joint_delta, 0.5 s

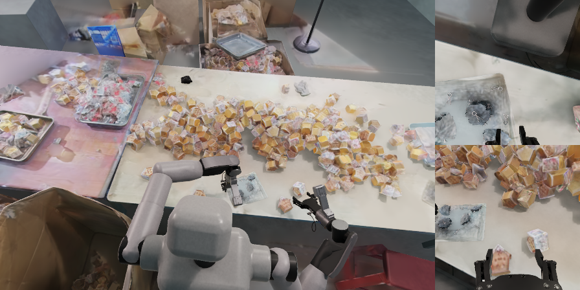R joints -23 25 48 -110 1 35 69, 361 -424 178, 74 32 -58, 39 -92 -1, 70. L joints -81 -4 114 -59 -1 -9 -65, 421 -69 44, 0 0 -100, -30 95 0, 31. Camera -116 -28 1276, 56 3 -83, 9 -100 2

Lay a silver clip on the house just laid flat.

L507489502516502485500499
